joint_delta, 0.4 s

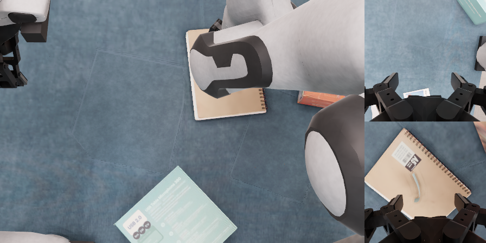R joints 14 7 4 -148 -1 156 12, 426 -113 84, 1 0 -100, -61 -79 -1, 85. L joints 1 -41 0 -153 -1 112 44, 328 246 318, -1 -1 -100, -100 -2 1, 85. Camera 14 -13 1020, 29 1 -96, 3 -100 0

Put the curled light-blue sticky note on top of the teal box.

R504573502531476539456500
